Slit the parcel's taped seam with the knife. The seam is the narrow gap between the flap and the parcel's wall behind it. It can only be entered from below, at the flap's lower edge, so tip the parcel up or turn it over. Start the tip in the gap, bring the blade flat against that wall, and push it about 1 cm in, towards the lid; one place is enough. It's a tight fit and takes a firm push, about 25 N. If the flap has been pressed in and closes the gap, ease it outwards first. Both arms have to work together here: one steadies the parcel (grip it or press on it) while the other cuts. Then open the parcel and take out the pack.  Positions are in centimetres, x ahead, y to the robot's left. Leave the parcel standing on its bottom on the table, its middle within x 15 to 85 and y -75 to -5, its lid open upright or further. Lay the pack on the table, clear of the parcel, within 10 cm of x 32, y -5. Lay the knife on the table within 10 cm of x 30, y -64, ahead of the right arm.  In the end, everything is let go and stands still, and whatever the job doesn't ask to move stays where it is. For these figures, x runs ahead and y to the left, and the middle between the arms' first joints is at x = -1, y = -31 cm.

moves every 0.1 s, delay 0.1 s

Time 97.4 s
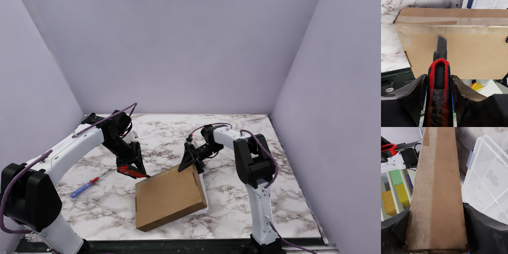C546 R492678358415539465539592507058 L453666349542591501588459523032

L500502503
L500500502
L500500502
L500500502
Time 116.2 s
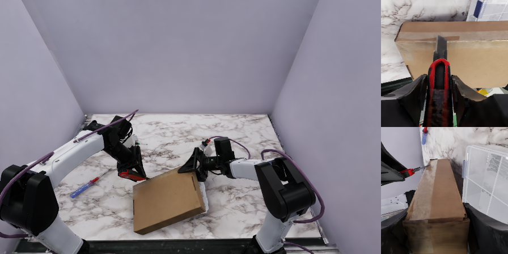C546 R493679358409539515540591505059 L452672349540591505589459521032

R501499502 L501499496
R501499502 L501499496
R501499501 L501499496
L500499497
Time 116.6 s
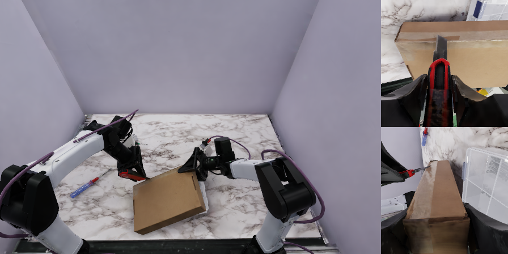C546 R493679358409539516540591506059 L452672349541591505589459521032

L500499497
L499494499498501501490
L498489501498501502490
L497485499498501502490
L495483497
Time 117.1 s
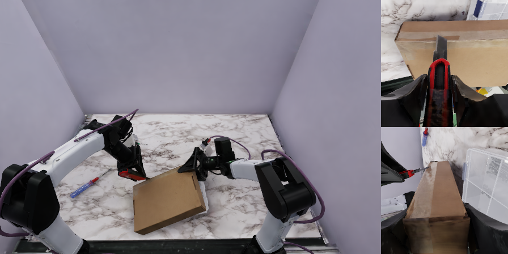C546 R493678358409539517540591507059 L452671349540592504589460522032

L494488494
L494493493
L494496492
L492497490
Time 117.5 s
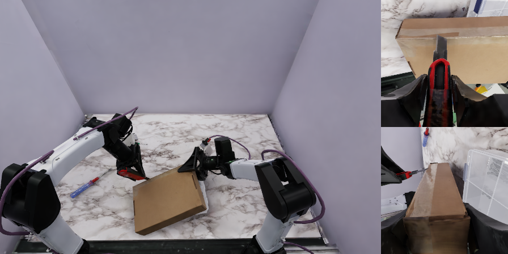C546 R493678359409538517540591508059 L452669348539592502589461522032

L493497490
L494496492
L496495496
L496495497
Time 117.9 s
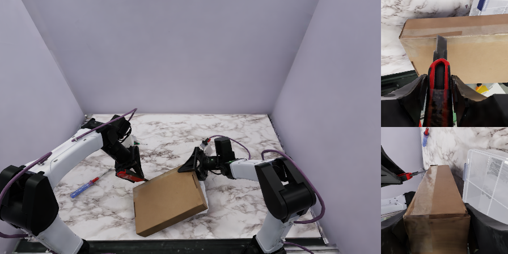C546 R493678359409538517540591508059 L451670347539592502590461522032

L496495496
L496495497
L497495497
L498496501
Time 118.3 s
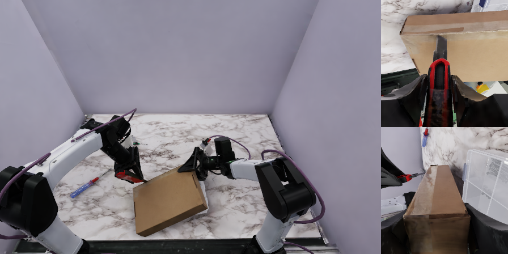C546 R493678359409539517540591507059 L450669344539592499590463522032

L500498507504500499490
L501499508504500499490
L501500508504500500490
L501500507503500500490
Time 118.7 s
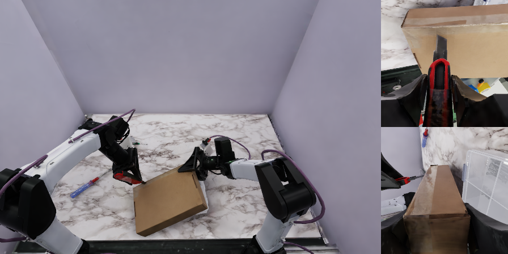C546 R493678359409539517540591507059 L450668344539592500590462522032

L501500507503500500490
L501500506
L501500505
L500500503
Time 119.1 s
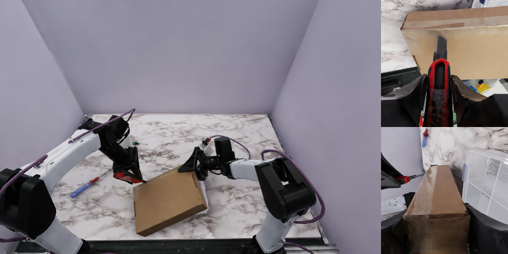C546 R493678359409539517540591507059 L450668345539592501590461521032

L500500502
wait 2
L500501501499499501490
L500502502499497501490
L501503502498496500490
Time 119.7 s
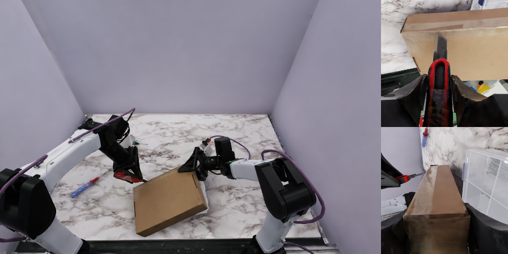C546 R493678359409539517541591506059 L450668345539592502590461521032

L502503502497495500490
L503505502497496500490
L503508501497496501490
L502509501497497501490
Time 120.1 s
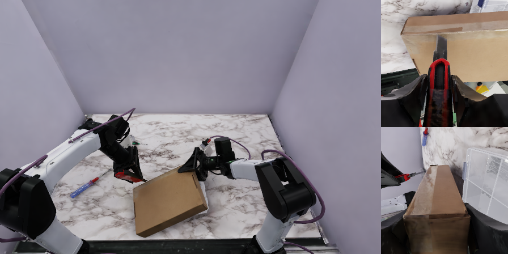C546 R493678358409539516540591506059 L450668346539592503589461522032

L502510500497498501490
L501510499496498501490
L501510498496498501490
L498511500497498503490
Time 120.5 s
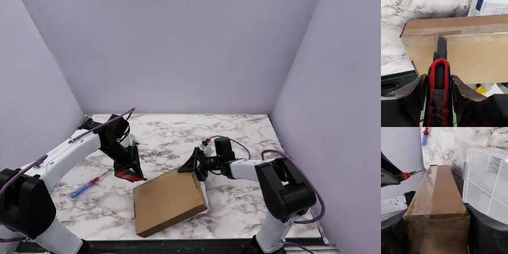C546 R493678358409539516540591506059 L451668347539592504589461523032

L496512501497498504490
L496512501497498504490
L495513502497498504490
L494513503498498504490
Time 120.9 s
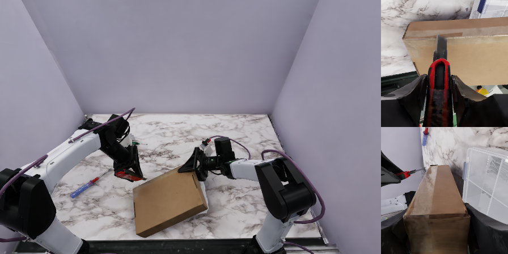C546 R493678358409539516540591506059 L450669347537593505590462523032

L494512502498498504490
L494511503498498503490
L495511504499498503490
L496511503498498502490
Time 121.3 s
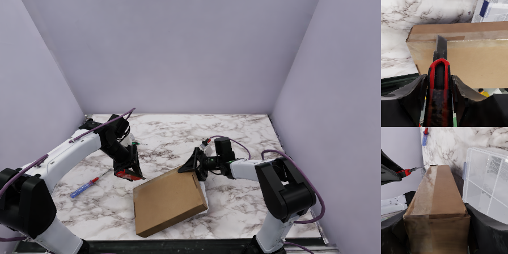C546 R493678358409539516540591506059 L449669348536593507590464523032

L497511502498498502490
L497510500497498502490
L497510499497498502490
L497510499496498501490
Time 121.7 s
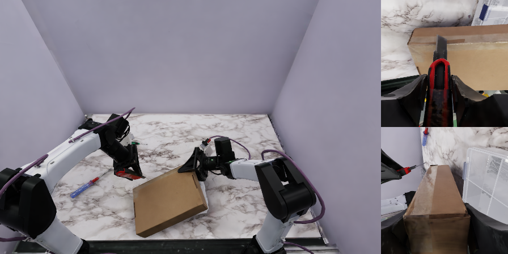C546 R493678358409539516540591506059 L449669349535593508591464523032

L497510499496498501490
L498509499496499501490
L499507498497499501490
L500503499
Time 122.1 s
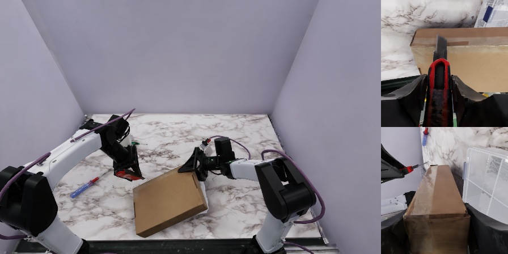C546 R493678358409539516540591506059 L448671349534594506591466524032

hold
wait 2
L499496499499500498490
L498493499498501497490
L496490499497501495490
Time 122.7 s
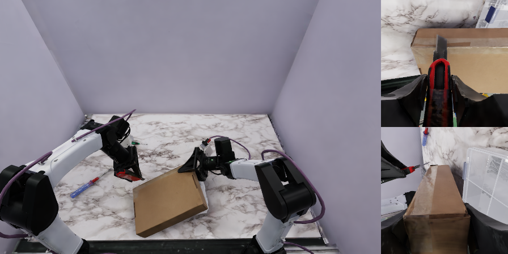C546 R493678358409539516540591506059 L448672349534594505591466526032

L497487498496502494490
L502486495497503494490
L507485493499504495490
L509487492499504496490
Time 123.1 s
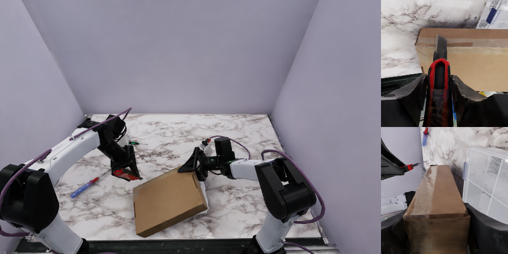C546 R493678358409539516540591506059 L446672349536593503589465528032

L510487491500504496490
L510487491500503496490
L511486490501503496490
L511488490501503496490
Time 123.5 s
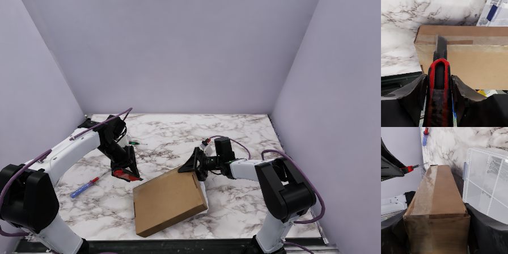C546 R493678358409539516540591506059 L446671349536593502589465528032

L511489491501502496490
L509489491501502496490
L508489491501502496490
L507489492501502496490
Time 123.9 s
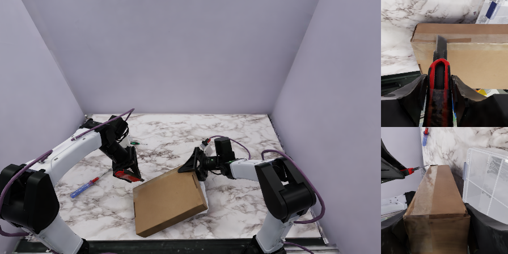C546 R493678358409539516540591506059 L447671348536593502590465527032

L506489492501502496490
L506489492501502496490
L506489492501502496490
L506490493501501497490
L504494495
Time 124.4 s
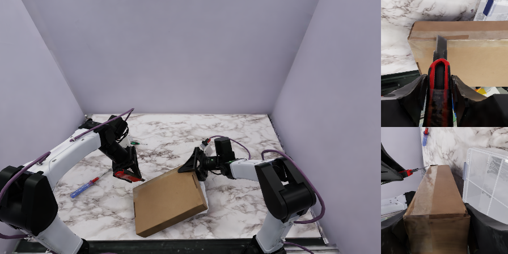C546 R493678358409539516540591506059 L448670347538593503589463526032

L502498497
L500501498
L499502499
L499502500
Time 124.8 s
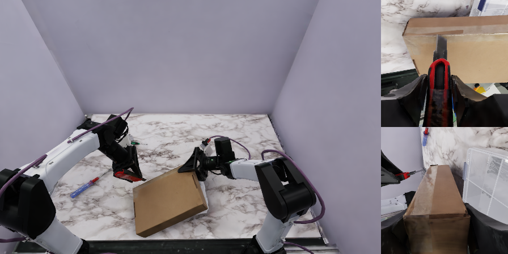C546 R493678358409539516540591506059 L449668346539592503589461525032

L499502500
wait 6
R500500501500500499490 L499501499
R500501501500500498490 L500502497
R500501501501500497490 L500502496
R501502501500500496490 L501501495
R501501502500501496490 L501498497
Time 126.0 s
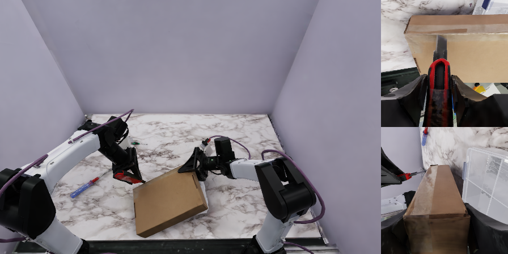C546 R493678358409539516540591507059 L449670345539592501589463527032

R501502501500501496490 L501497498
R502503501500502497490 L501495500
R502503501500502497490 L501495500
R502503501500502497490 L501495501
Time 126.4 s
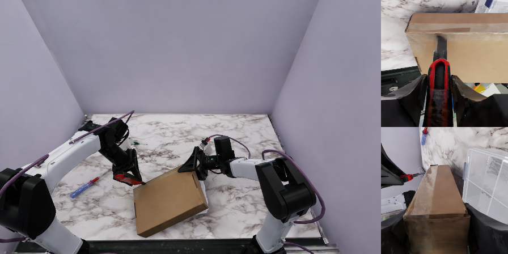C546 R493678358410540515541591508059 L449670344538592500589463527032

R501503501500502497490 L501495501
R501504501 L501495501
R501504501 L500497501
R500504501
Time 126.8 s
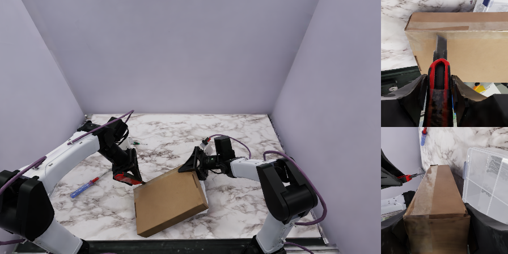C546 R493678358410540516542590507058 L449669344539592501589462526032

R500504501
R500504501 L500501502
R500504501 L500501502
R500504501
R500504501
R500504501
R500504501
R500503501
R500503501
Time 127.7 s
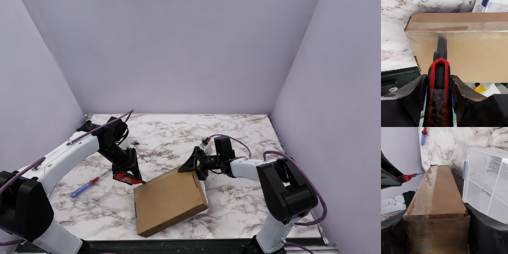C546 R493678358410541516542590507058 L449669344539592502589462526032

R500503501
R501504501
R501504501
R501504501 L500501501
R501503500 L501503502
R501503500 L501505502
R501503500 L501507502499501500490
R501503500 L501509501
R501503500 L501511500497501501490
R501503500 L501511499497501501490
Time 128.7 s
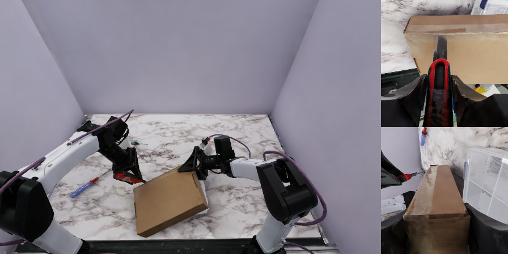C546 R493677358410541516542590508058 L450669345539592504589461525032

R501503500 L501509499497501501490
R501503500 L500508499497500501490
R501503500 L499507499497500501490
R501503500 L499507499
R501503500 L499507499
R501503500 L499506499
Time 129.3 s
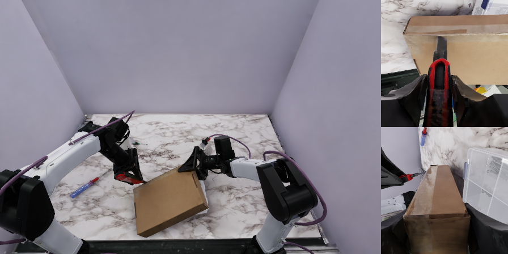C546 R493677358410541516542590508058 L450670345539592503589462525032

R501503500 L499506499
R501503500 L499506499
R501503500 L499505499
R501503500 L499505499
R501503500 L499505499
R501502500 L499505499
R501502500 L499505499
R501502500 L499505499
R501502500 L499505499
R501502500 L499505499
R501502500 L500505505500500501490
R501502500 L500505511501500501490
R501502500 L500505516503500501490
R501502500 L499505520505499501490
R500502500 L499505522507499501490
R500502500 L499505524509499501490
